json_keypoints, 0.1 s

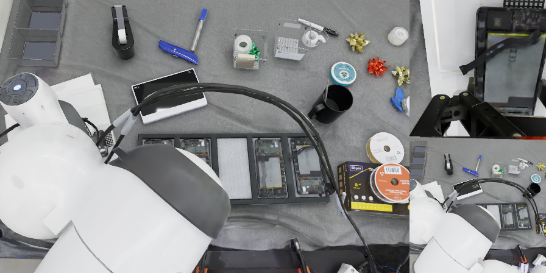R 439 458 21, 1 -1 -100, 96 28 0, 76. Camera 154 182 899, 35 -7 -93, -1 -100 7
{"arm": {"points": [437.8, 458.2, 140.6, 392.5, 444.3, 20.4, 484.6, 470.8, 20.8]}}

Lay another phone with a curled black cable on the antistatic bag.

{"arm": {"points": [437.8, 457.9, 137.0, 411.1, 449.4, 17.0, 465.0, 465.2, 17.0]}}
